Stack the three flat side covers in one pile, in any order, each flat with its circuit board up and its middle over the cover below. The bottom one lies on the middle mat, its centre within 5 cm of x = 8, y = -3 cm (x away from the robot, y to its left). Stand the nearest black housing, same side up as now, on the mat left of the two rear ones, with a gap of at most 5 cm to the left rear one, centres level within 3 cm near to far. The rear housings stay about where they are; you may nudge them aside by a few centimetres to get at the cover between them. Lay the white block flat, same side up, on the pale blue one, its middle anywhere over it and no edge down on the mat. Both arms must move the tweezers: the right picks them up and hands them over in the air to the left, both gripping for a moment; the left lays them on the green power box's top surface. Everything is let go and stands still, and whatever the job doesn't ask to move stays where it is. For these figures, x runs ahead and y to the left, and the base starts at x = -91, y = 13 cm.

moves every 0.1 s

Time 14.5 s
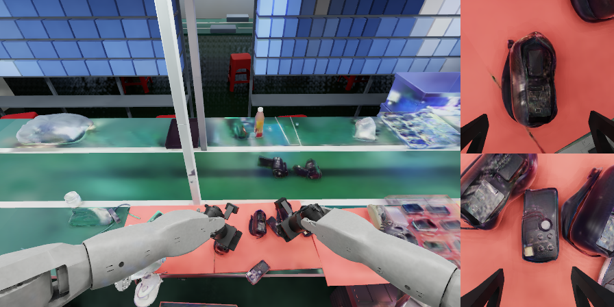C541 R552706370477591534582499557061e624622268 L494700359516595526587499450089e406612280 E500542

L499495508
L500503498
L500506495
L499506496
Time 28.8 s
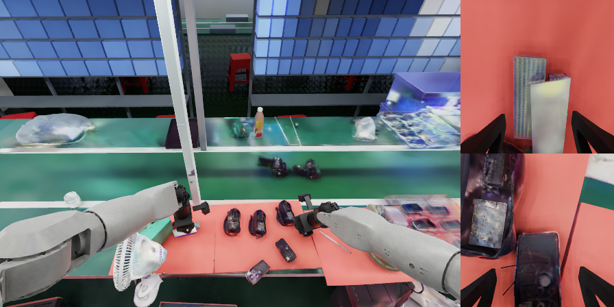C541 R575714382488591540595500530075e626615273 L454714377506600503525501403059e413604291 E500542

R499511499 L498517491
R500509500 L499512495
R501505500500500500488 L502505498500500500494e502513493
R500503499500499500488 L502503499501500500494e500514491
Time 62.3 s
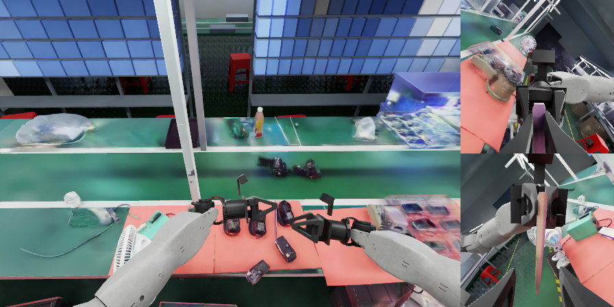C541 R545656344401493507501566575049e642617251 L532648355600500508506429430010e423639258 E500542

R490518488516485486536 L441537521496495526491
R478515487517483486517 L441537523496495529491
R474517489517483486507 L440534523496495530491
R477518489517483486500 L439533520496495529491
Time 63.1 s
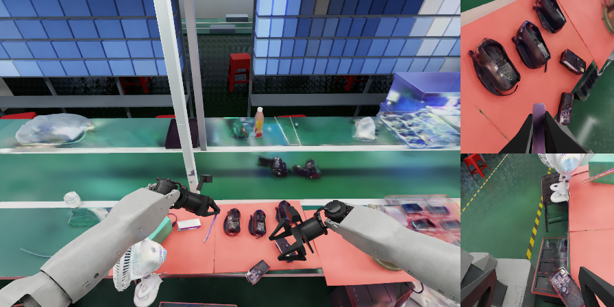C541 R532674333414541469479528594075e635614266 L486676369567573514566450444010e402622265 E500542

R483520494517483486500 L424515517496495527491
R485519497517483486500 L418509520497495528491
R487517501518483486500 L410506520497494530491e467426533
R487517502518483486500 L397508520496493535491e470417537
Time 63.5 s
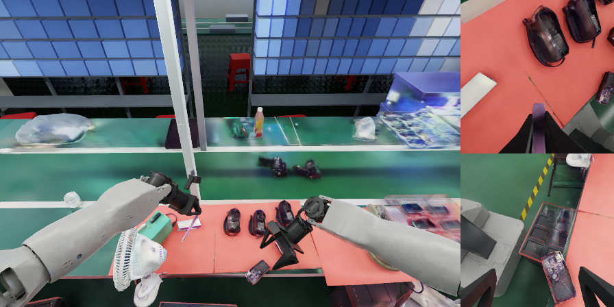C541 R528683331435566463461513591075e629612274 L469681372548587513578465447010e394608271 E500542

R488517504517483486500 L385510520495492538491e476412540
R488518506517483486500 L371511520494492542491e482408543
R489522508516484487500 L375520520495491539491e490428537
R488526507515484488500 L379529520496491537491e497448531
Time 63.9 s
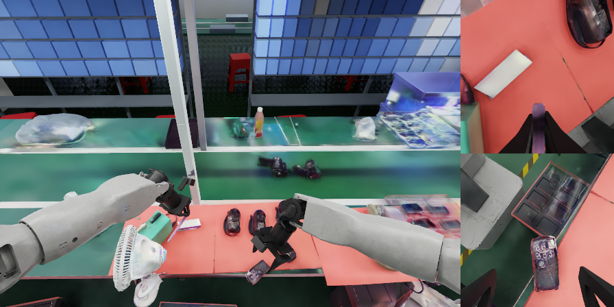C541 R524692333459585468442503581075e622610281 L456687373530595510584479450010e392597278 E500542

R490531504511488491500 L394529518497492531491e501465523
R493533503507493494500 L416526516499494524491e504480516
R497526503504497497500e487514498 L449511514501496513491e504492509
R502521500e492514495 L488499510501499503491
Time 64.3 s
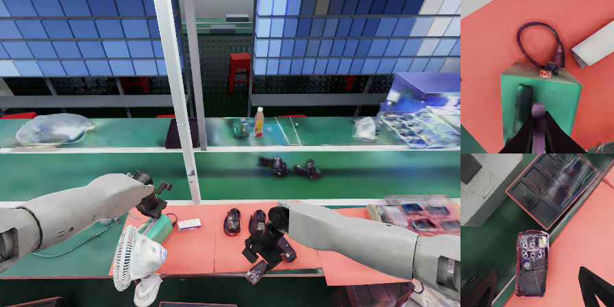C541 R521702335468591473434499575075e616612284 L428695377504599510590501457010e392590282 E500542

R501513497 L508498503
R502508498 L506500501
R501504500
R501503500
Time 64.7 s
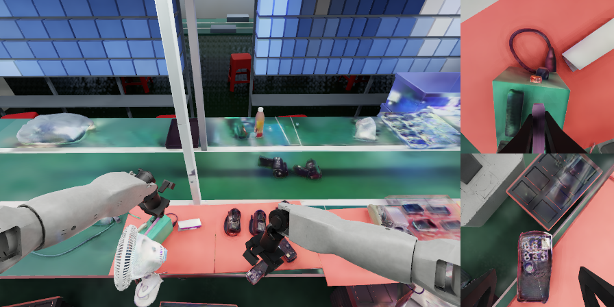C541 R522704334468591473434500576075e615614283 L431694378505599510590499456010e392590283 E500542

R501502500
R501502501
R500502501
R500502500
L500502500
R500502500
L499502500
hold
hold
hold
L500502500
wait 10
R502513500500501500500 L501504500500501500491
R504524500 L502506499500503500491
R505531499499502500500 L502507499501504500491
R503532496 L503508500501504500491
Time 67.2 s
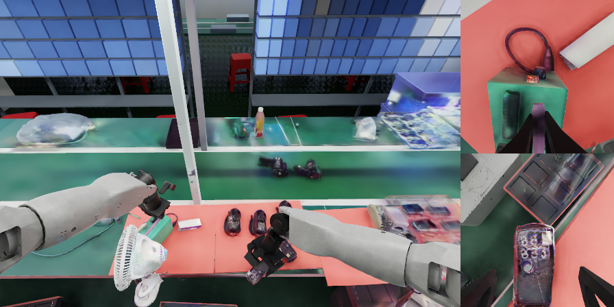C541 R524712335468591473436500577075e613616282 L431696377506599509588499453010e393590283 E500542

R500524496 L503507501500504500491e504510499
R498515498 L504507501500504500491e504511499
R499510499 L503510499500503500491
R499508500 L502514494
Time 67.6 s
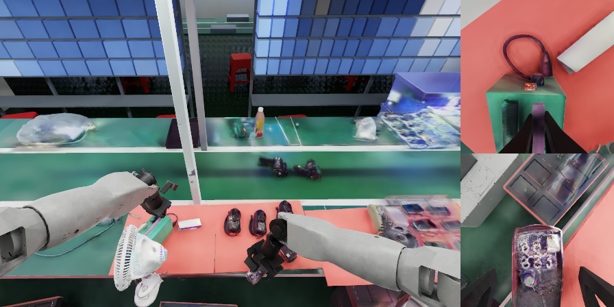C541 R524717335468591473436500577075e611619282 L432696378507599510586499449010e394592283 E500542

R500504500500500500488 L501512497500502501491
R500501499500500500488 L502509499
R499501498500500500460 L502506500500501500515e502509498
R500502499500500500460 L502504500500500500515e501508497
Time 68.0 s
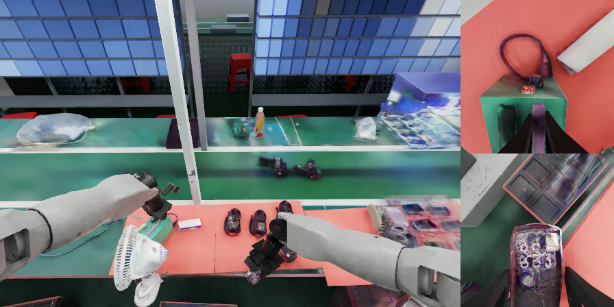C541 R524717335468591473436500577047e610619282 L433698378506599510585500447016e394593283 E500542

R499501499500500500460 L500506497499500500513
R500501500500501500460 L500506496
R500502499500500500460 L500505497
R499502499500500501460 L500503499
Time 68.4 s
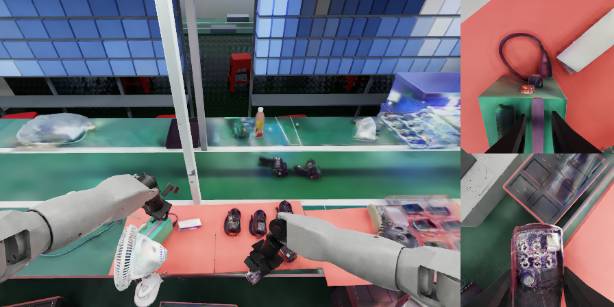C541 R524717335468591473436500577045e611619282 L433699378507599510585499447023e394594283 E500542

L500503499
R500489499 L501493499
R501475500 L501483500
R505464505500507500490 L503470502501500500540
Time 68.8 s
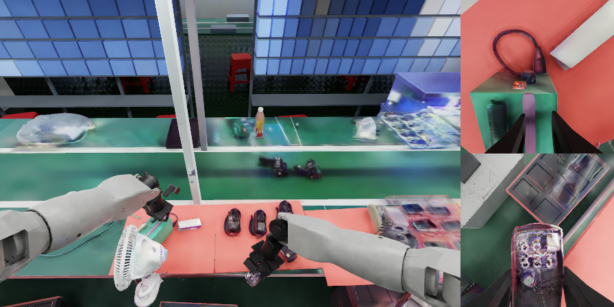C541 R523712332467590472437501577045e614618281 L435696376506599508584499446030e394592283 E500542

R509458513501514500490e527492492 L504459508501499499540
R516473516501522500490e527499484 L502457513502499500540
R520494512500528500490 L505460515502500500534
R522510504498530499490 L504470512502500500522
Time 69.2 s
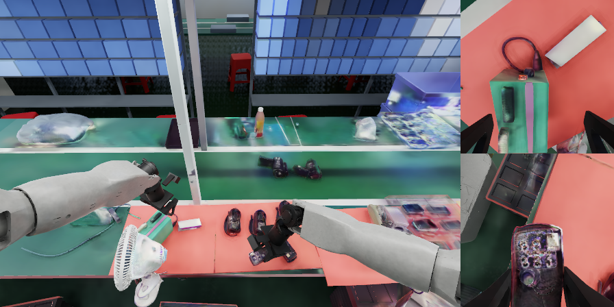C541 R528701341460591488466498594045e622616276 L436683379506599509585499447085e391580286 E500542

R522513500497529499490 L504480508501500500509
R518507506499529500490 L501492503
R518505510500530500490
R517504510499530501490
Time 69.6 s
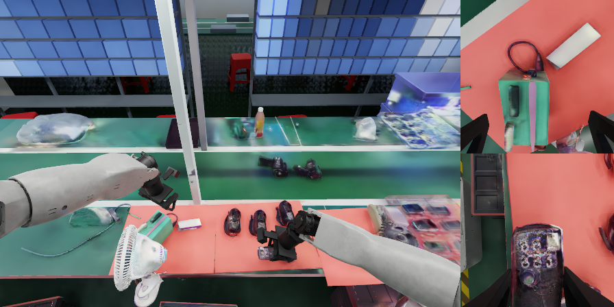C541 R535702346459591505509498600045e628620266 L436679380506599509585499448089e391576287 E500542

R517506507499529501490
R517510503498529500490
R516511502498529500490
R515509504498529501490
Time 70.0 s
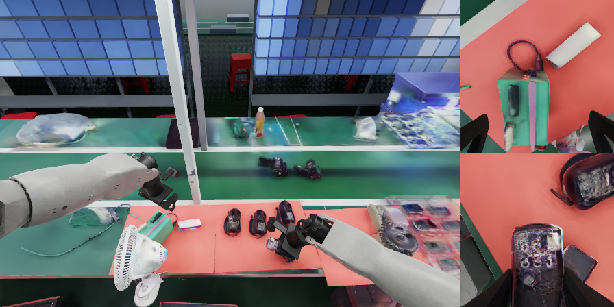C541 R544703352465591523551498586045e628627256 L436679380506599509585499448089e391576287 E500542

R512509504498529501490
R509509502498527501490
R506510500498526502490
R502510498498521502490
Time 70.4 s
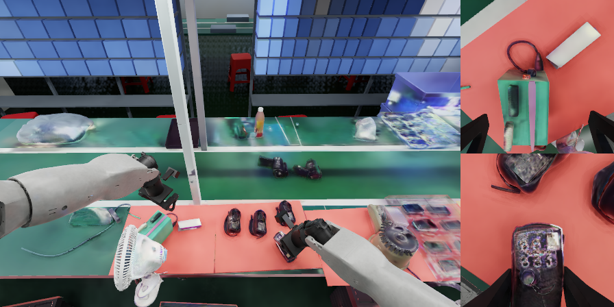C541 R550705354476591534580499560045e622637247 L436679380506599509585499448089e391576287 E500542

R502508499498517501490
R505500506500512501490
R505498507501508501490
R500501502500504501490e502500502
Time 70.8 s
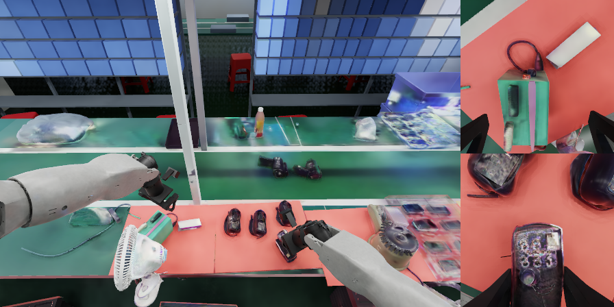C541 R553704356482591538589499546045e620638245 L436679380506599509585499448089e391576287 E500542

R497504498e503499503
R498502499
R503498505
R503498505
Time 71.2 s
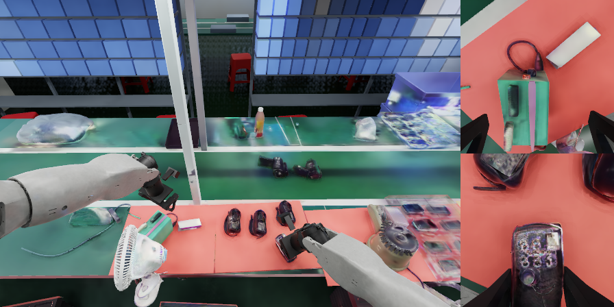C541 R551706354481591536589501546045e621638246 L436679380506599509585499448089e391576287 E500542

R501499503
R501500503
hold
L500502500
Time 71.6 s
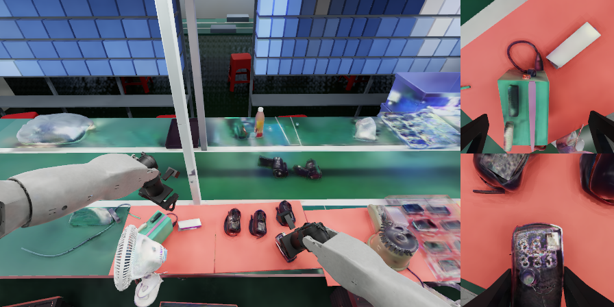C541 R551705355481591536589501546045e621638246 L436679380506599509585499448089e391576287 E500542

hold
L500502500
R500502500
L500502500
R500502500
hold
L500502500
hold
hold
hold
hold
L500502500
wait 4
R501507498 L500502500
R502511496500499500490 L500502500
R502513495e510493506
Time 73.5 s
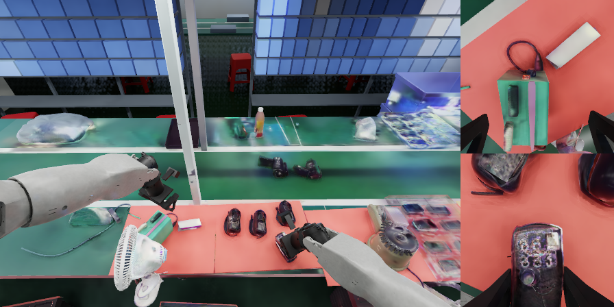C541 R551707355480591537588500547045e621637246 L436679380506599509585499448089e391576287 E500542

R502512496e511491509
R505504502500500499519
R507503502500501498519
R503504499500500499518
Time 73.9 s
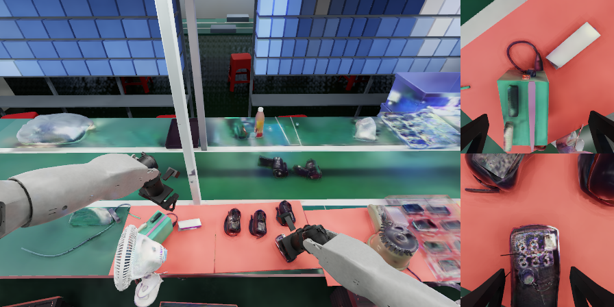C541 R552708356481590538588499547061e623635248 L436679380506599509585499448089e391576287 E500542

R500504498499500500505
R500504497
R500504497
R500503498
R500491498
R500479498
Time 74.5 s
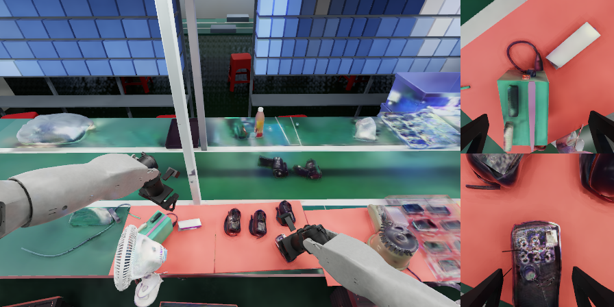C541 R552706354481591537589500547063e625634248 L436679380506599509585499448089e391576287 E500542

R503463497501500500527e521486503
R508454494501500500527e529478504
R513454496501499499516
R515459500
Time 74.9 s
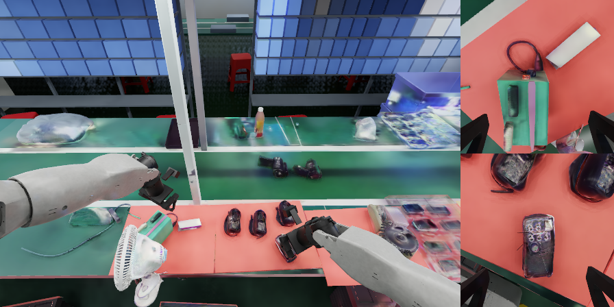C541 R554690352481591537589500546089e633628249 L436679380506599509585499448089e391576287 E500542

R509473498
R505484497
R502492500e510488507
Re507492505
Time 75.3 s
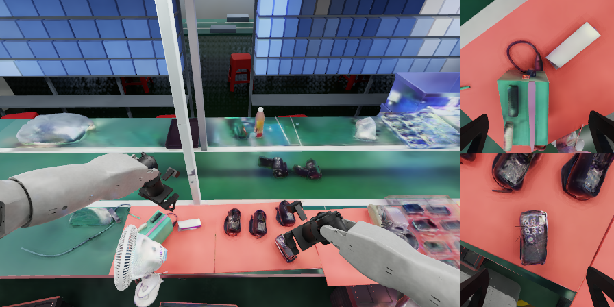C541 R555685350481591536588500547089e638622250 L436679380506599509585499448089e391576287 E500542

R501498502
R502496505
R500498503
hold
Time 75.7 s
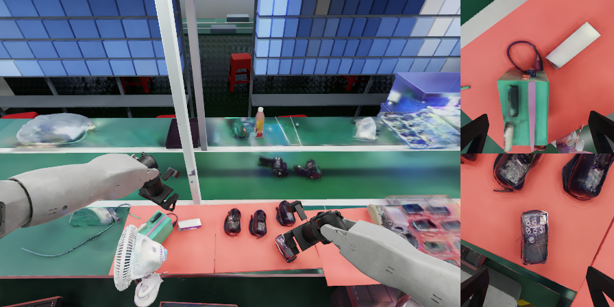C541 R555684350481591536588500547089e638621251 L436679380506599509585499448089e391576287 E500542

hold
hold
hold
R501502500
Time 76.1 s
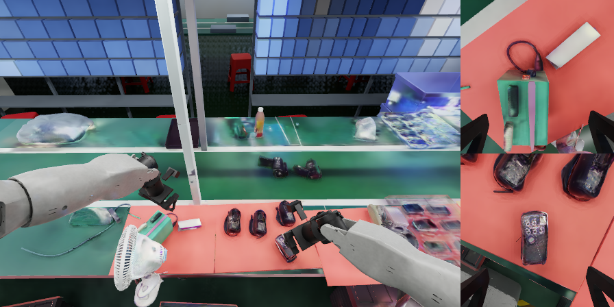C541 R555684350481591536588500547089e638621251 L436679380506599509585499448089e391576287 E500542

hold
hold
hold
R500502500
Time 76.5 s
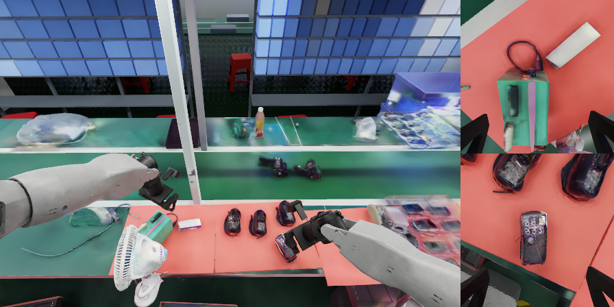C541 R556684350481591537588499547089e638621251 L436679380506599509585499448089e391576287 E500542

hold
hold
hold
hold
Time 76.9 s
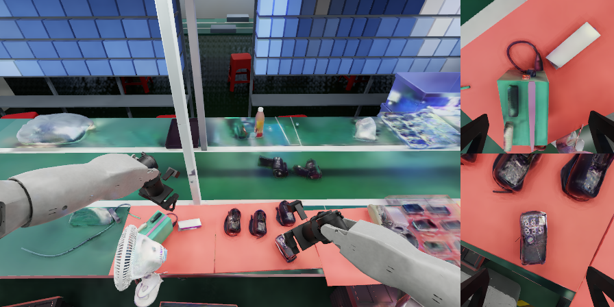C541 R556684350481591537588499547089e638621251 L436679380506599509585499448089e391576288 E500542

hold
hold
hold
hold
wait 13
done
